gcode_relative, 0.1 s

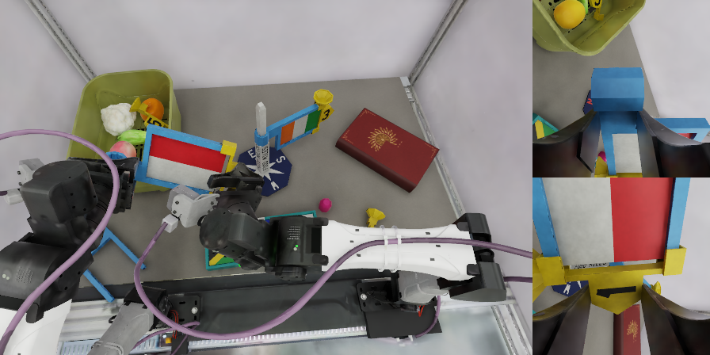R 225 80 308, 89 36 -30, 43 -39 81, 55. L 244 283 337, 86 18 -49, 52 -36 78, 38. Camera -33 32 816, 45 -3 -89, -7 -100 -1

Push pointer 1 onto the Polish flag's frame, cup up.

T1 G91 G1 X-0.5 Y2.7 Z1.2 A0.4 B0.3 C0.4 S14.0
T2 G91 G1 X-0.5 Y-1.7 Z-1.8 A0.0 B0.3 C-0.5 S0.0
